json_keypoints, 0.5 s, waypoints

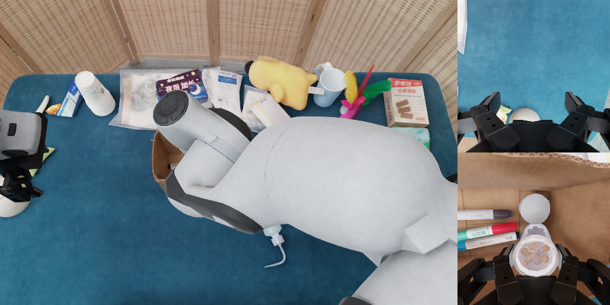R 415 5 104, 4 -27 -96, 13 -95 27, 53. L 335 380 256, 0 0 -100, -99 -13 0, 85. Camera 151 -7 872, 36 0 -93, 3 -100 1
{"right": {"points": [410.7, 37.5, 219.7, 410.4, 39.9, 94.4, 420.1, -29.3, 114.1]}, "left": {"points": [335.7, 379.4, 375.7, 283.3, 373.0, 255.8, 387.3, 386.3, 255.5]}}

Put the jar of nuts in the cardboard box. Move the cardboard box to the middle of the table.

{"right": {"points": [410.8, 36.8, 221.3, 409.1, 46.2, 94.2, 421.2, -35.7, 117.1]}, "left": {"points": [335.2, 379.4, 376.2, 283.0, 373.0, 256.2, 387.2, 385.6, 256.2]}}
